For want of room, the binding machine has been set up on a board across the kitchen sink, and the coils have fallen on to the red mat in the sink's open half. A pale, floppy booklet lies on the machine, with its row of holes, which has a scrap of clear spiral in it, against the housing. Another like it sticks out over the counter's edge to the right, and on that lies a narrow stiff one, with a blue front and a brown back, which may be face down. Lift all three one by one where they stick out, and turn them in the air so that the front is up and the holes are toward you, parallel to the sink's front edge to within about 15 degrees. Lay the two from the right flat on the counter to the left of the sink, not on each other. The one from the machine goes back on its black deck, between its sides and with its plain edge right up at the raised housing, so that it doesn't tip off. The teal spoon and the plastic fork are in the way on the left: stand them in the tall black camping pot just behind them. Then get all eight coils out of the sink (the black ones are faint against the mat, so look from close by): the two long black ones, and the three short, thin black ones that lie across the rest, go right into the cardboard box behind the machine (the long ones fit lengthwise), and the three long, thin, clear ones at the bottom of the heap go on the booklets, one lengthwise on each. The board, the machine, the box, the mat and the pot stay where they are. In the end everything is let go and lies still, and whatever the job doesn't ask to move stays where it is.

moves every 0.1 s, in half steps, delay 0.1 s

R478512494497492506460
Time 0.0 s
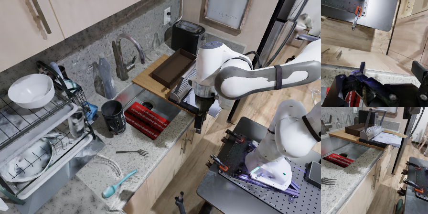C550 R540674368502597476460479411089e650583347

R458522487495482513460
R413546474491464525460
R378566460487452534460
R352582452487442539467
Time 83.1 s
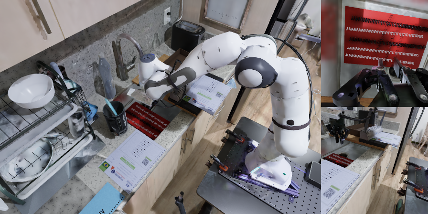C550 R479721437497600505414495551027e575600384

R479534536506524483500
R492514518503514486500
R503504506503510489500
R510500502502508490500
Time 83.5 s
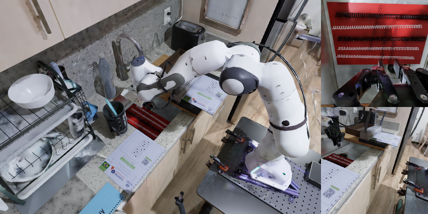C550 R474727443502600508419497559027e567609386

R513500499499506490500
R514504498499506490500
R511504498500504492500
R506506497
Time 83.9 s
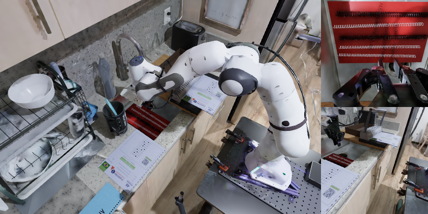C550 R475727443505600508420499560027e567610386

R503504497
hold
hold
hold
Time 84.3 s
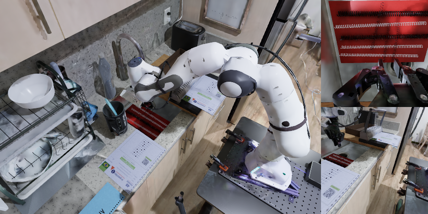C550 R475727443507599508421501561027e566611385

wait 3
R499518501497502503500
R497536506496504504500
R494572511493508507500
R487604515490510510500
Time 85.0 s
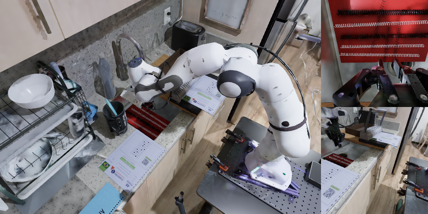C550 R476729443508599508421501562027e565612386

R480614516488512514500
R474614513485512516500
R473588509485508516500
R472562505488506517500
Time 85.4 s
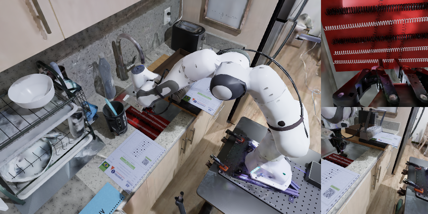C550 R477745446507600505425502566027e562619389

R472532502491502514500
R473512498492500512500
R476502495492498512500
R479500492494498511500
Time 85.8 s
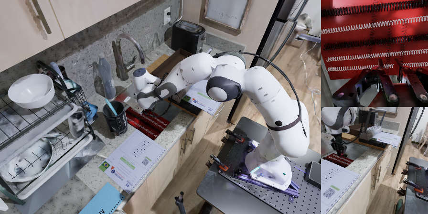C550 R476751447505600503426502568027e560624392

R483502494493498510500
R483502494493498510500
R489502497494498508500
R492502500497498506500
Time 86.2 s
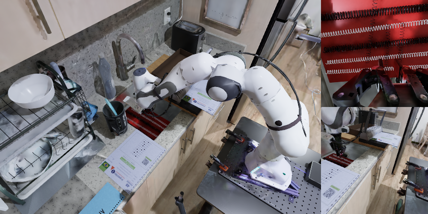C550 R474750447502600501426501567027e560624392

R497504500
R499502499
R500502497
hold
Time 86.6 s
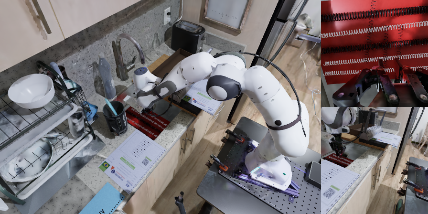C550 R473751447500600500426500567027e561624393

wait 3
R501516499
R501534499
R501550499
R500560500
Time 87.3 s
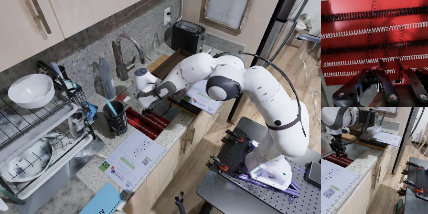C550 R474753446500600500426500567027e560625393

R497556500
R494548503
R493534504
R490522504
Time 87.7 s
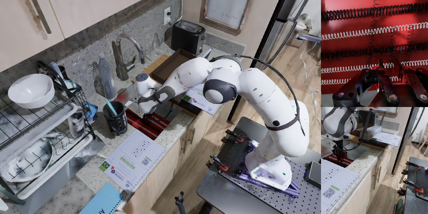C550 R475761446501600500426501567027e558629394

R493514504
R493510504
R494508503
R494506503
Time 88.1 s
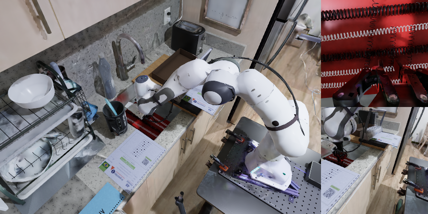C550 R474764446500600500426501567027e558631394

R494504503500500500474
R494502503500500500474
R497502503500500500477
R499500501500500500487
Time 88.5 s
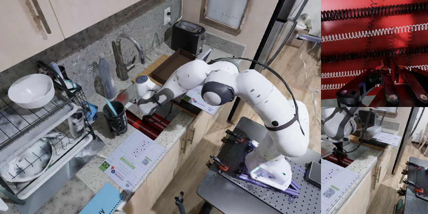C550 R474764446500600500426500567012e557632395

R501500501500500500491
R503500500500500500491
R503480500500500500491
R503460500
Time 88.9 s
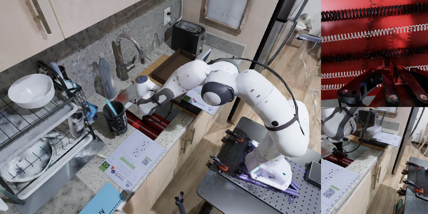C550 R473764446500600500426500567010e557632395

R503422500
R507386499
R514370495
R522368491
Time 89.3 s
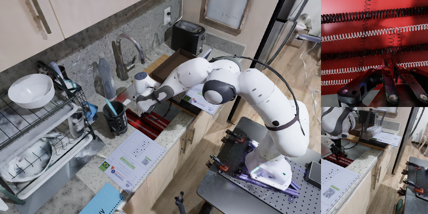C550 R470756448498600500426498567010e559629394

R529394487499500493491
R535422484499500493491
R535454484499500493491
R535476484499500493491
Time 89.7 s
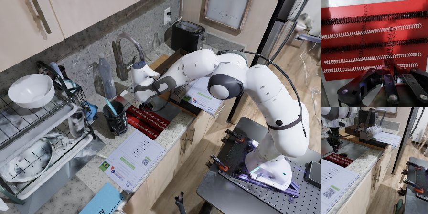C550 R469741448497600500426498567010e562622392

R533488486499502493491
R532490487499502493491
R530488488
R529486490
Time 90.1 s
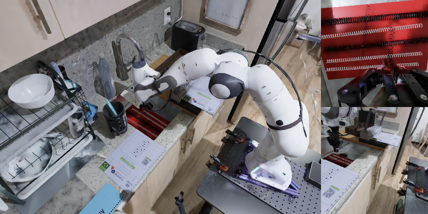C550 R470741448498600500426499567010e562620392

R523486490
R517488492
R509492495
R504498499
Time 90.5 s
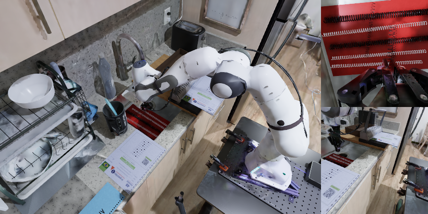C550 R473739447501600500426501567010e563618391

R500502500
R499504501
R496504501
R494502503
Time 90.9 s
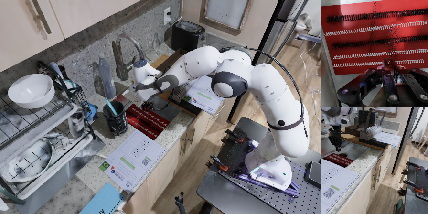C550 R474739446501600499426501567010e563617391

R494502503
R494502503
R494502503
R494502503
R494502503
R485490487500498503491
R478476471497496503491
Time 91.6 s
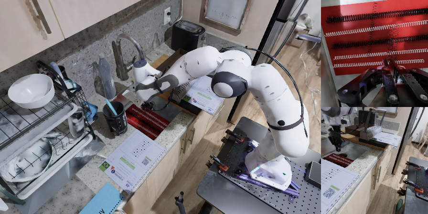C550 R474739446501600499426501567010e563617390

R475438450496494504491
R476402433494492505491
R512368457497490503491
R549350488503490503491
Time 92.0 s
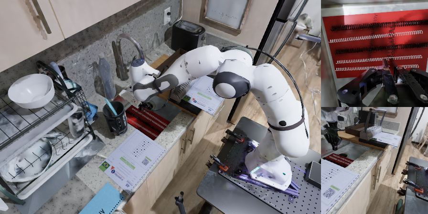C550 R469732441499600499424500565010e565614388

R591360533506490503491
R622376567508490500491
R637404594510488499491
R639424608510488499491
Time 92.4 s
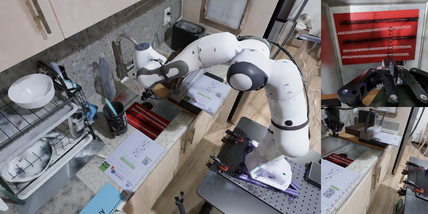C550 R476711446495600501424496565010e574602385

R632444618508488500491
R624456625507490502491
R611472631506490503491
R600484637501490504491
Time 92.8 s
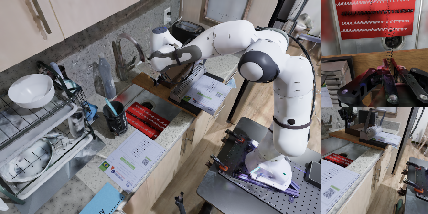C550 R494701465494600505423493564010e583596388

R581498643500490503491
R564508651497490503491
R543522652497490500491
R526536651499490496491
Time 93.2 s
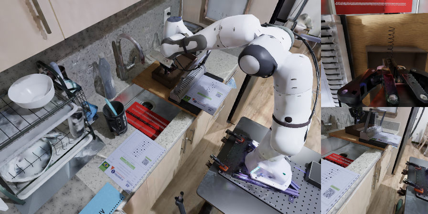C550 R509699486492600505423491563010e587598395

R507562616499490496491
R494582582499490496491
R488594546499490496491
R486594526499490499491
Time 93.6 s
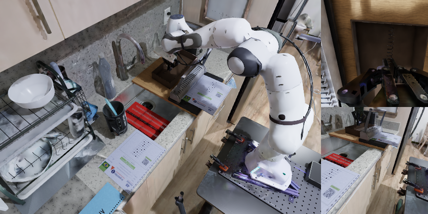C550 R513707502494600504422493563010e583606404

R486574521500492500491
R489556521501492501491
R491532519503492503514
R491516519503494503512
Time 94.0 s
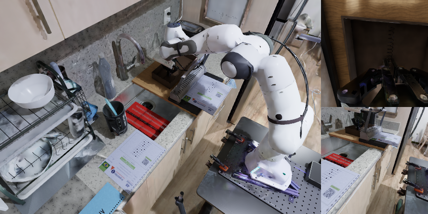C550 R513718502497600503422496562010e580612407

R491508517503494506512
R491504517501494504500
R492506515501494504500
R495506515503494503500
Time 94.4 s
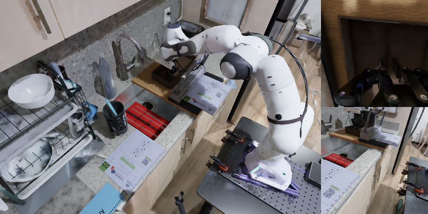C550 R512719503496600503422495562022e579613407

R497508514503494503500
R498506510
R497504506
R496502501
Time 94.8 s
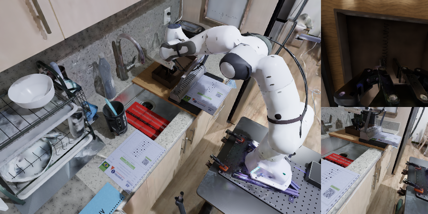C550 R512719505495600504420494560022e579614408

R496498498
hold
hold
hold
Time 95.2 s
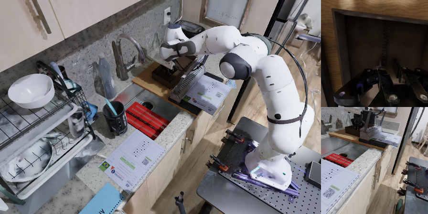C550 R511719505495600504420493559022e579614408

hold
hold
hold
R503476497
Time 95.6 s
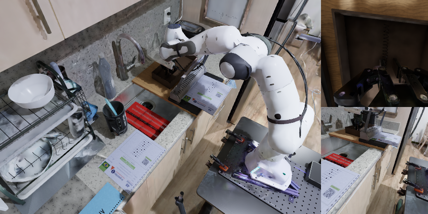C550 R511719505494600504420493559022e580614408

R506454497
R506416489500500500506
R511384476497500500506
R499396422497494503500
R484420371497490506500
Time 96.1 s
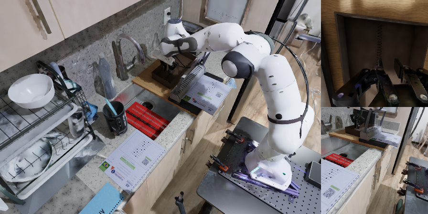C550 R510710505492600506420490559028e581611406

R464462323496490504500
R452494299494494500500
R442526303495504494500
R437548318498510489500
